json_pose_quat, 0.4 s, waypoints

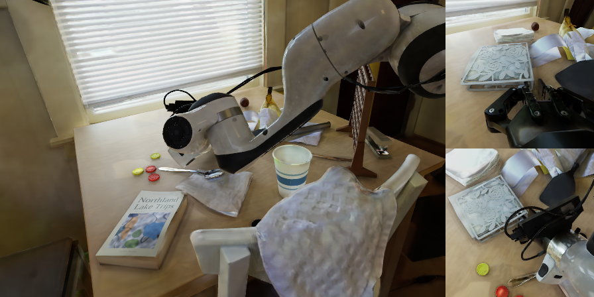R 795 191 23, 49 -71 -50, -82 -57 0, 28. Camera 171 734 439, 64 -60 -48, -71 -70 -8
{"arm": {"position": [0.795, 0.191, 0.023], "rotation": [0.232, 0.769, -0.401, 0.441], "gripper": 0.028}}

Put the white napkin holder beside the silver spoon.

{"arm": {"position": [0.796, 0.187, 0.023], "rotation": [0.233, 0.769, -0.401, 0.440]}}
